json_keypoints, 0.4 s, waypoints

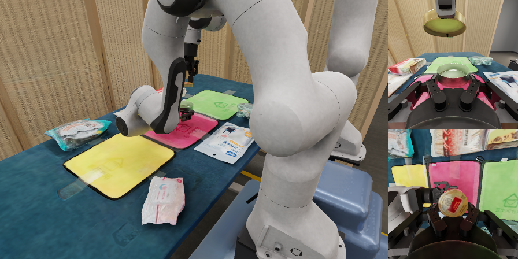R 526 -62 180, -2 23 -97, -1 -97 -23, 74. L 518 -47 66, -2 -98 -19, -100 2 -2, 73. Camera -68 691 520, 51 -70 -50, -81 -59 0
{"right": {"points": [528.5, -89.6, 296.7, 525.9, -16.4, 190.6, 525.3, -108.1, 169.1]}, "left": {"points": [520.2, 70.3, 88.8, 471.5, -46.5, 64.8, 564.9, -48.3, 66.4]}}

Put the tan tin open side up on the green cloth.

{"right": {"points": [512.1, -238.1, 291.5, 512.3, -138.4, 219.5, 512.2, -179.0, 183.7]}, "left": {"points": [516.0, -112.5, 112.7, 489.6, -222.0, 63.5, 543.0, -221.8, 63.4]}}
